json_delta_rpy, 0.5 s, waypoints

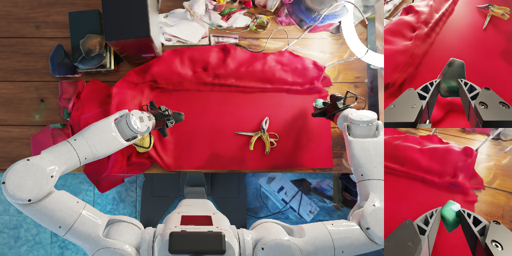R 436 -521 69, 43 12 -89, 26 -96 0, 30. L 380 107 97, 19 -44 -88, -92 -39 0, 37. Camera 302 5 1123, 3 1 -100, 1 -100 -1

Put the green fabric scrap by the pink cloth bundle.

{"right": {"position": {"x": -0.3, "y": 0.2, "z": -0.2}, "grip": 0.00}, "left": {"position": {"x": 78.0, "y": 144.0, "z": 33.5}, "rotation": {"roll": 5.6, "pitch": -7.1, "yaw": 16.4}, "grip": 0.35}}
